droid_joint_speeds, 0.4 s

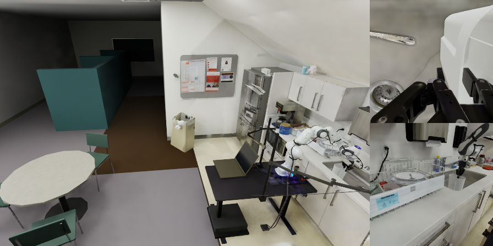R joints -3 28 -14 -107 17 133 -28, 615 -159 180, 0 10 -100, 1 100 10, 32. Camera -1537 -1760 1689, 11 90 -43, 99 -13 0

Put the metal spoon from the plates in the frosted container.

[0.02, -0.09, -0.03, 0.02, -0.04, -0.10, 0.04, 0.65]
